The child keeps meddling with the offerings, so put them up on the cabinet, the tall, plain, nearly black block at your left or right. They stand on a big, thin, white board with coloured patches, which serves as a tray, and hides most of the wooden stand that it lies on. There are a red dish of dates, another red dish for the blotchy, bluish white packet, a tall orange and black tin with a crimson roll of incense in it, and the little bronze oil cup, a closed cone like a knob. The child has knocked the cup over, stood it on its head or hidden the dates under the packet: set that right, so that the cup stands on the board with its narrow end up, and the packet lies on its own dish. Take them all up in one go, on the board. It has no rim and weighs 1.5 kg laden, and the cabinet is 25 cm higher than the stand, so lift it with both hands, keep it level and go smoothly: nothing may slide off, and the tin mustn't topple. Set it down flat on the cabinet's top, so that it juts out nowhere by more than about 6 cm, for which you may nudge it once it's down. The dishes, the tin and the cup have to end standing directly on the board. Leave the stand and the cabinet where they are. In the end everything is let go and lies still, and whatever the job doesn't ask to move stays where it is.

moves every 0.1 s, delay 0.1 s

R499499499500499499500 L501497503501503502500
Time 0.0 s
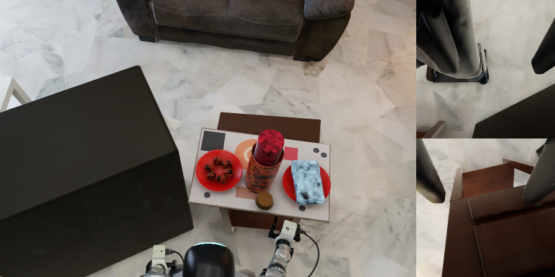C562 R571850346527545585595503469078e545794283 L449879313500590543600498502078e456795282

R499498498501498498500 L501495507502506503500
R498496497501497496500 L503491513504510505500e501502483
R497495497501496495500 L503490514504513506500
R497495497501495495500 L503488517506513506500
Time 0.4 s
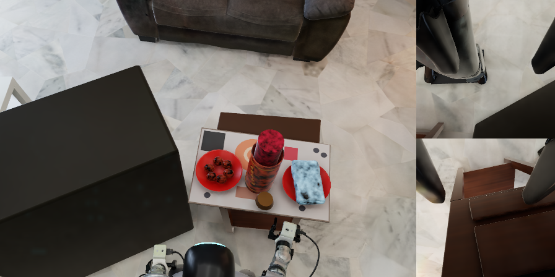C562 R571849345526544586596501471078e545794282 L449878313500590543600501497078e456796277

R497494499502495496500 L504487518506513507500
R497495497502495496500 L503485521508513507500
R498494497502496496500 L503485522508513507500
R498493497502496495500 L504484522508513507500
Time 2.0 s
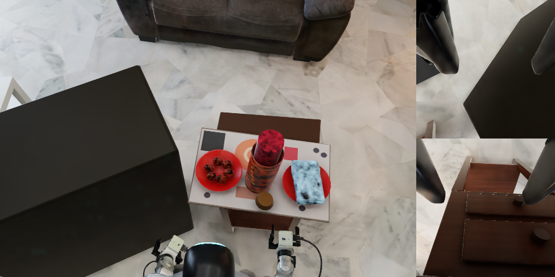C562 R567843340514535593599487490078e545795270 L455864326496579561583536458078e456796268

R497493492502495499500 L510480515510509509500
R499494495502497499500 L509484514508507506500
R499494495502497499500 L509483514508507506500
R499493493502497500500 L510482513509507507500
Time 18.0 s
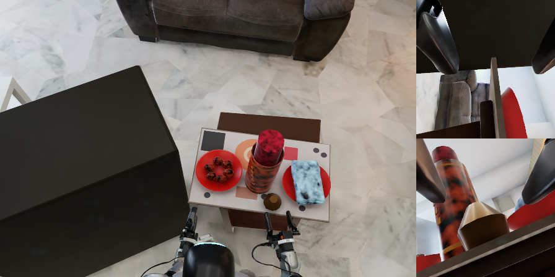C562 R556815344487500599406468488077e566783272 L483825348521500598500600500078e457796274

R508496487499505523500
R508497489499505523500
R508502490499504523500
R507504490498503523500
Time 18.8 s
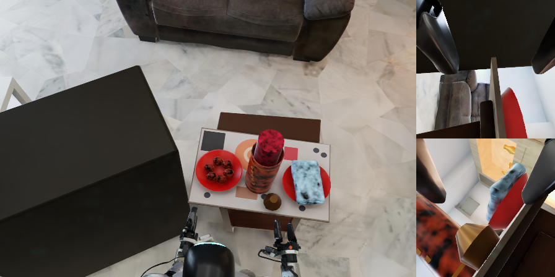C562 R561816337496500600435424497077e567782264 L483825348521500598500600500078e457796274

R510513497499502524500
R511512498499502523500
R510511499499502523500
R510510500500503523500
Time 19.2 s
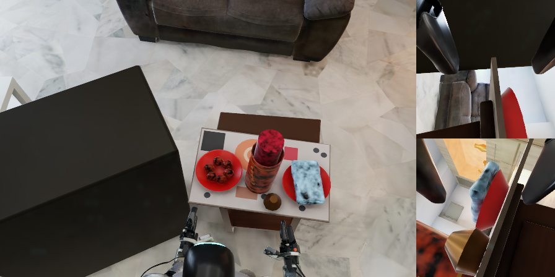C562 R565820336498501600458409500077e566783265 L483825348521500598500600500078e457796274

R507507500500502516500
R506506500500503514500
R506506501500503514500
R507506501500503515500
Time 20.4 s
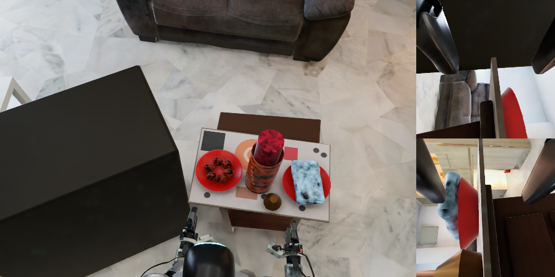C562 R570825337505502600499400502077e564785268 L483825348521500598500600500078e457796274

hold
R502500504500501500460 L500500506500499500460
R503500509500501500460 L499499512500498500460
R503500509500500500462 L498500512499497500462
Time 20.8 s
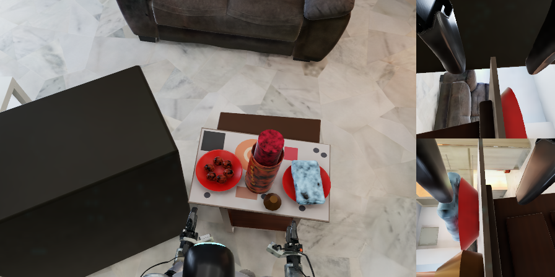C562 R570825338506501600500400502054e564785269 L483824349521500598500600501056e457796275

R503501509500500500481 L499501512499497500481
R502502509499500500493 L498500513499497499492
R502502510 L498500515
R502502510 L497501513
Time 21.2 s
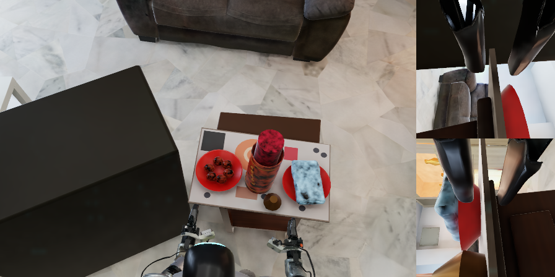C562 R571825342506501600499400501026e563786272 L484824353520500598500600500027e459796278

R501502509 L498501512499498500500
R501502508 L499501511
R501502505 L499500509
R500502505 L498501509
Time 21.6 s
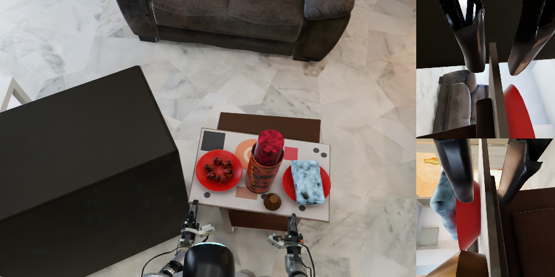C562 R572825345506501600499400501026e562786275 L483824357519500598499600500027e460796282

R500502505 L500500508
R500501506 L500500509
R500501505 L500500507
R500501505 L500500507
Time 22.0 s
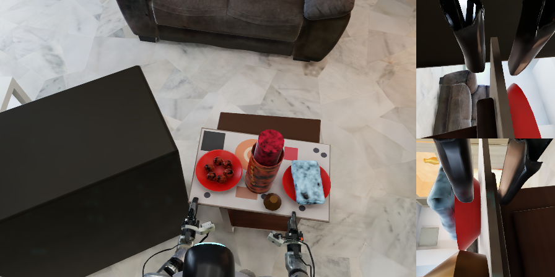C562 R572825347506501600499400501026e562786276 L484824359519501598499600499027e460795284

R499502504 L500499507
R499502504 L500499507
R499501504 L500499506
R500501504 L500499506
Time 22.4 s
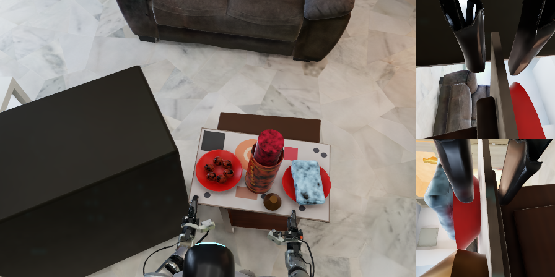C562 R572825348507501600500400501026e561787278 L484824361519501598499600499027e461795286

R500501504 L500498506
R499501503 L500498506
R499501503 L500498506
R499501504 L500498506
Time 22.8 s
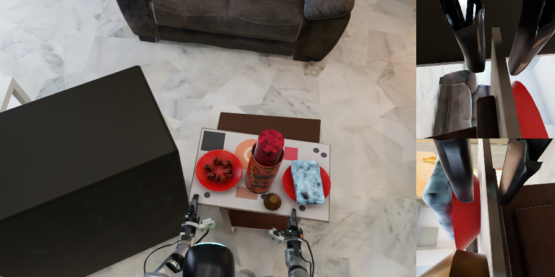C562 R572825349507502600500400502026e561787279 L484824362518501598499600499027e462795287

R499501504 L500499506
R499501504 L501499506
R499500504 L500499506
R499500503 L500498505
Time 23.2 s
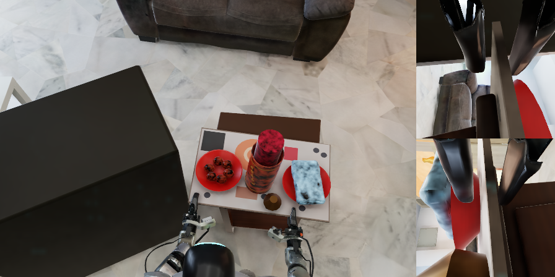C562 R572825351507502600500400502026e560787280 L484825363518501598499600499027e463794289

R499500502 L500498504
R499501502 L500498503
R498501501 L500498503
R498501501 L500497503
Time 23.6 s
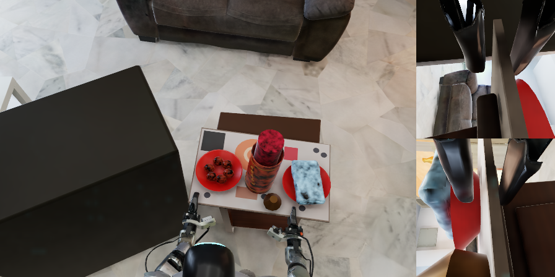C562 R573825351507502600500400502026e560787281 L484825364518501598499600499027e463794290

R498499501 L500497503
L499498502
hold
hold
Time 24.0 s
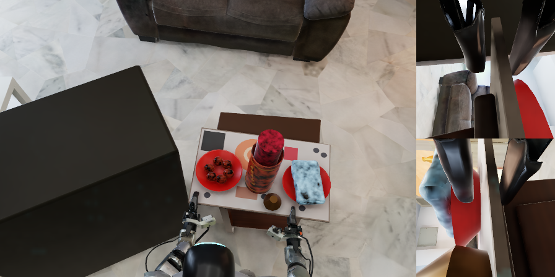C562 R572825352506502600500400502026e560787281 L484824364518501598499600499027e463794290

hold
hold
R500501499500500500474 L500500500500499500474
R500501499500500500474 L500500500500499500474
R500500500500500500487 L500500500500500500487
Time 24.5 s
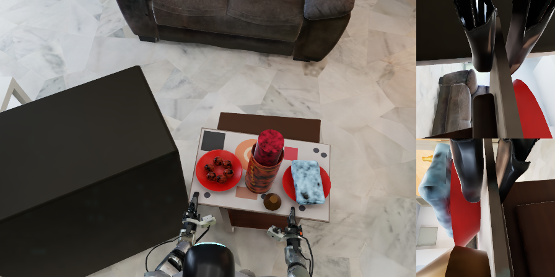C562 R572825352506502600500400502010e560787281 L484824364518501598500600499011e463794290

R501501500500501500493 L501500500500500500494
R500501500500500500493 L500500500500500500494
R500501500500500500493 L499500500500500500494
hold
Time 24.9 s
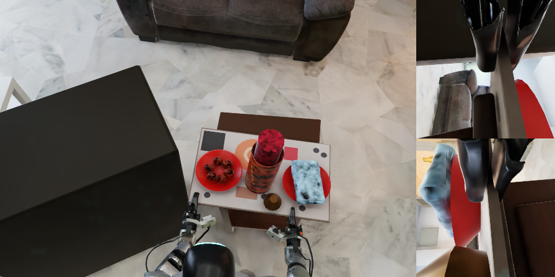C562 R572825351506501600500400501007e560787281 L484824364518501598500600499007e463794290

hold
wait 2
R501495499501500500493 L502494500502500500494
R503489499503500499493 L503488500503500500494
R503483499503500500493 L504483500503500500494
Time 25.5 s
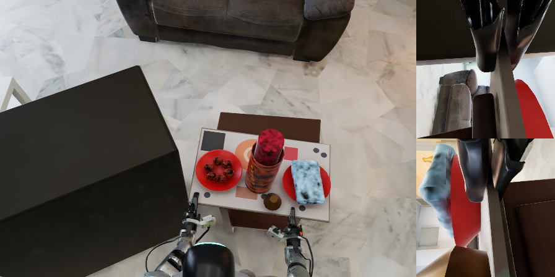C562 R572824351506501600500400501007e561787281 L484824364517501598500600499007e463794289

R505480499503501500493 L505479501503501500494
R505476500503501500493 L506475502504501499494
R506474502504502500493 L507473503505501499494
R506471503505501499493 L507470504506501499494
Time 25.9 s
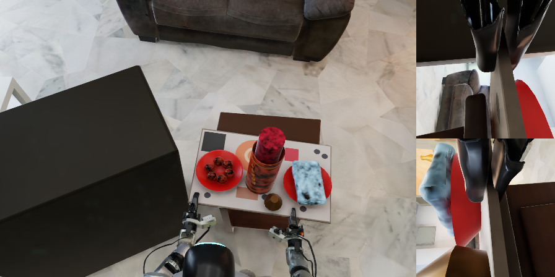C562 R572822350505504600500400504007e564784276 L484821363518504598500600496007e460795286

R505470504506501500493 L507467505507501499494
R506467505507501499493 L507465505508501499494
R506464506508502499493 L507462506509501499494
R506462507509502499493 L507460506510501499494
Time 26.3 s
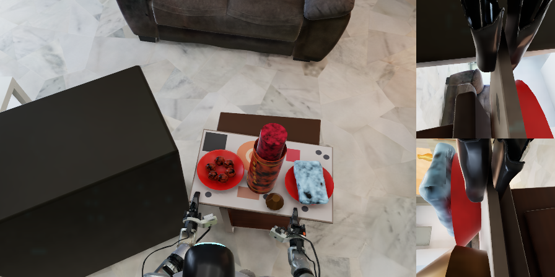C562 R573819349506508600501400508007e568781272 L485818363518508598500600492007e459795284

R506460508510502499493 L507458507511501499494
R506464509511501499493 L506462506512501498494
R505468509512501499493 L505467506512501498494
R504473508511501499493 L505472505512501498494
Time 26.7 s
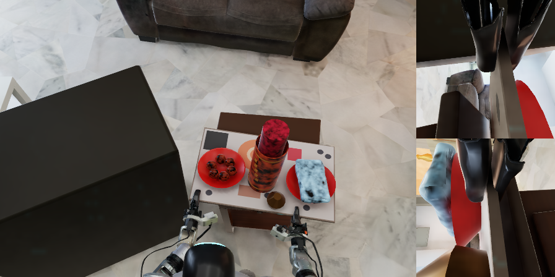C562 R573815349506510599501400509007e570779270 L486814363518509598499600491007e457795283

R505474507511501498493 L505474505511501498494
R505474508511501498493 L505474505511501498494
R505474508511501498493 L505474505512501498494
R504477507510501498493 L505477505510501499494
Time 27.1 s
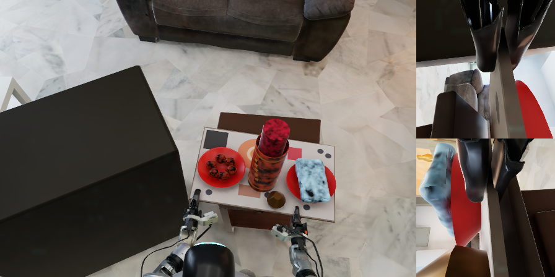C562 R573814349506508599502400508007e570779270 L486813364518507598500600493008e457795283

R503483506508501499493 L503484503507501499494
R502491503504501499493 L502493501
R502497501
L501501499
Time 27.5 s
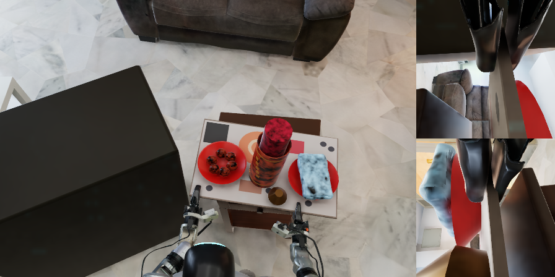C562 R574809351507500600501400500007e570779270 L486807365518499598500600501008e457795284

L501501499
hold
L501502500
L501502500
L500502500
hold
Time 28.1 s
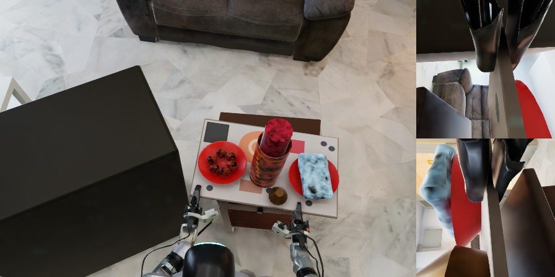C562 R574808351507500600500400500007e570778270 L487807365518499598501600501008e457795284

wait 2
R500494500 L500496500
R500488501 L500489501
R500483501 L500483501
R500481502 L500481501
R500481502 L500481501
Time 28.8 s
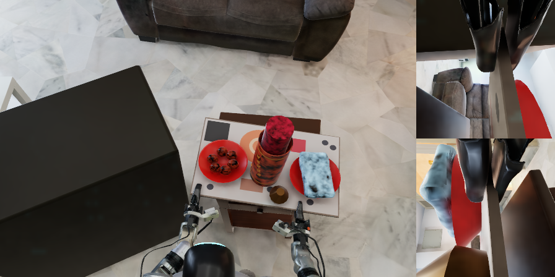C562 R575805351508500600500400500007e572777269 L487804365519499598501600501008e456795284

R500482502 L500482501
R500482502 L500481502
R500480502 L500480502
R500480502 L500480502
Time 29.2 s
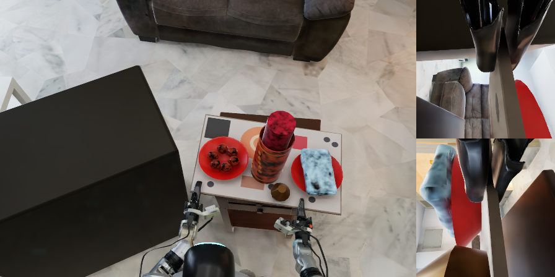C562 R575799351508501600500400501007e574773268 L488798366519500598501600500008e456795284

R499480502 L499480502
R499480503 L499480502
R499480503 L499480502
R500480503 L499480502
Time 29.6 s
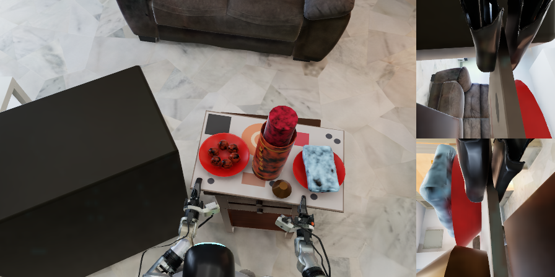C562 R575794352508501600500400501007e575770267 L488793366519500598501600500008e455794286

R499480503 L499479502
R499479503 L499479502
R499479503 L498479502
R499479503 L499479501
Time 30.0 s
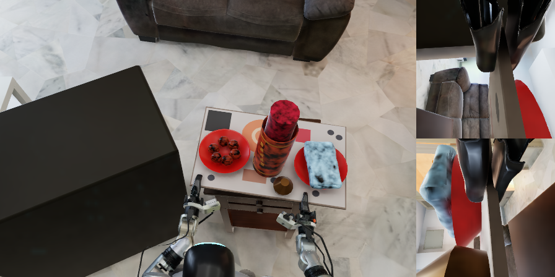C562 R576788353508501600500400501007e577767267 L488787367519500598501600500008e454794287

R499479503 L498479501
R499479503 L498479502
R499478503 L498478502
R499478503 L498478502
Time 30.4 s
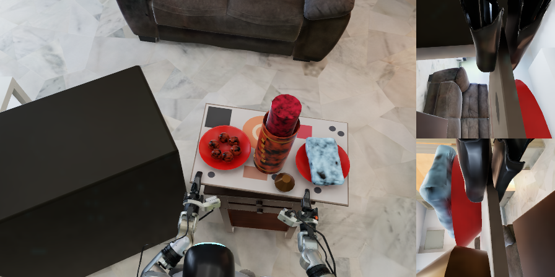C562 R576782353508501600500400501007e578763266 L488781367519501598500600499008e454793289

R499478503 L498478501
R499478503501498500493 L498478501
R499479503 L498478502
R499478503 L497478502502498500494
